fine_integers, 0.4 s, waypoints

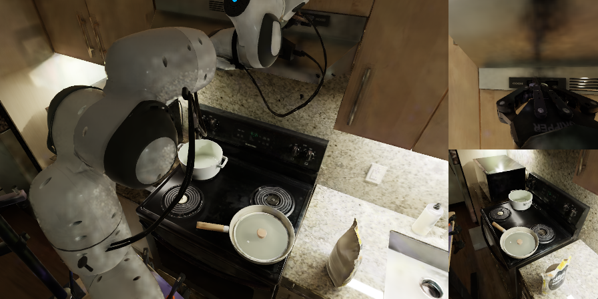R 762 27 867, 95 -3 -32, 3 100 0, 0. Camera -57 -325 1097, 60 47 -65, 62 -78 0
76227,2727,86705,305,18924,-156,20

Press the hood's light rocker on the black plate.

76970,2960,86798,287,18913,-143,19
